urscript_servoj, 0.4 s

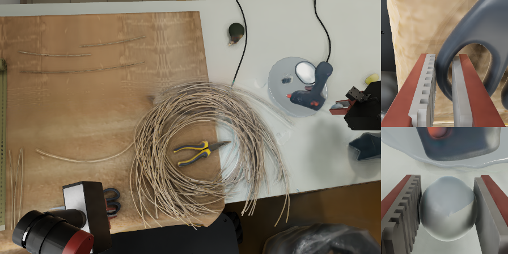R joints 141 -48 -102 -67 55 101 -42, 491 -489 72, 27 22 -94, 63 -78 0, 25. L joints -88 -116 125 -121 10 122 -124, 298 149 23, 2 -29 -96, 100 9 0, 8. Camera 292 71 792, 25 -18 -95, -14 -98 15
servoj([2.4617, -0.8361, -1.7882, -1.1628, 0.9643, 1.7547, -0.7322]) # right
rq_move(165) # right
servoj([-1.5328, -2.0164, 2.1874, -2.1042, 0.1823, 2.1336, -2.1646]) # left
rq_move(226) # left

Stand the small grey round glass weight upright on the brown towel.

servoj([2.6223, -0.8973, -1.8319, -1.2257, 1.0326, 1.9707, -0.8218]) # right
rq_move(189) # right
servoj([-1.5324, -2.0164, 2.1874, -2.1048, 0.1823, 2.1334, -2.1658]) # left
rq_move(255) # left
